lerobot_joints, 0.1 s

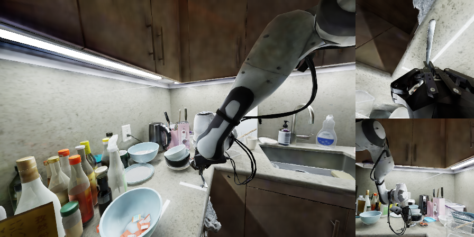R joints 12 31 -12 -118 -6 160 39, 644 -21 185, 20 -14 -97, 52 85 -1, 8. Camera 260 403 572, 79 -59 -15, -60 -80 -5
{"j1.pos": 11.8, "j2.pos": 30.9, "j3.pos": -12.3, "j4.pos": -117.9, "j5.pos": -5.5, "j6.pos": 160.3, "j7.pos": 39.0, "grip.pos": 9}

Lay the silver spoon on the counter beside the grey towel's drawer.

{"j1.pos": 10.8, "j2.pos": 32.1, "j3.pos": -11.6, "j4.pos": -116.9, "j5.pos": -4.6, "j6.pos": 160.4, "j7.pos": 38.8, "grip.pos": 0}
